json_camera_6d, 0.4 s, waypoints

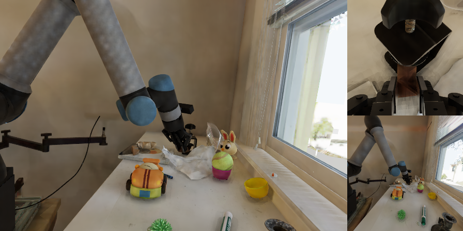R 30 124 841, 25 81 54, 79 15 -59, 19. Camera 267, 9 -99 -13
{"arm": {"position": [0.030, 0.124, 0.841], "rotation": [0.560, -0.573, 0.599, 0.790, 0.149, -0.595], "gripper": 0.019}}

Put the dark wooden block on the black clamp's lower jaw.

{"arm": {"position": [0.034, 0.126, 0.846], "rotation": [0.549, -0.591, 0.592, 0.795, 0.150, -0.587], "gripper": 0.000}}
